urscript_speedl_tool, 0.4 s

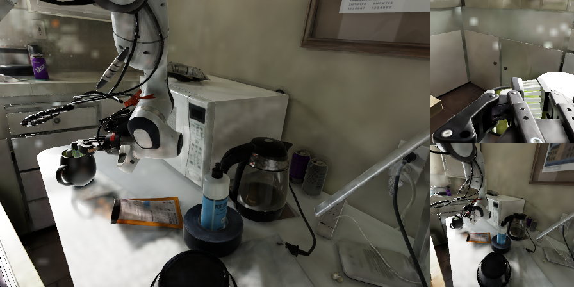R -418 340 742, -98 14 17, 17 3 98, 24. Camera 473, 3 38 93, 100 -8 0

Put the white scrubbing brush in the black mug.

speedl(in_tool([0.001, 0.001, 0.000, 0.00, 0.00, 0.00]), a=5)
rq_move(255)
